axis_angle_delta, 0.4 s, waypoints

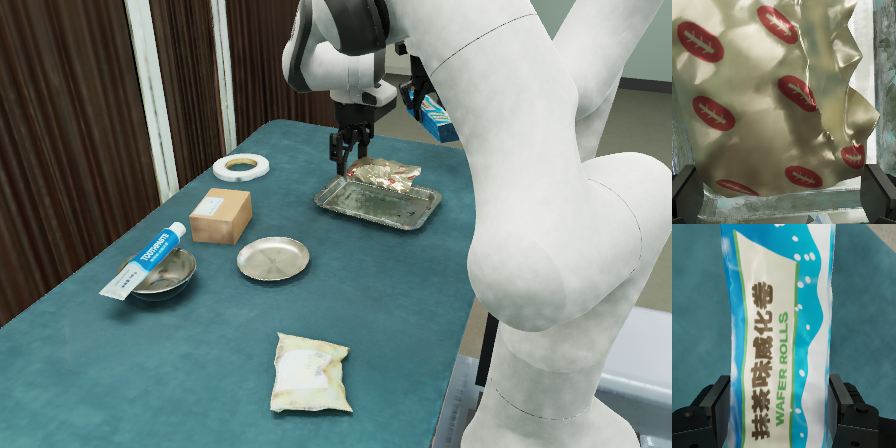R 283 -509 151, -9 -18 -98, -80 -58 18, 44. L 405 -313 88, -1 -4 -100, 23 97 -4, 77. Camera 64 739 637, 29 -79 -54, -94 -34 0

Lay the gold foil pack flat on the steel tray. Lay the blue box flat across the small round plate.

right position: 0.0 0.1 0.0; rotation: 0.54 -0.02 0.84 0.1; gripper: 1.5
left position: 0.2 -1.0 -6.3; rotation: 0.01 -0.10 -0.99 3.5; gripper: 5.5
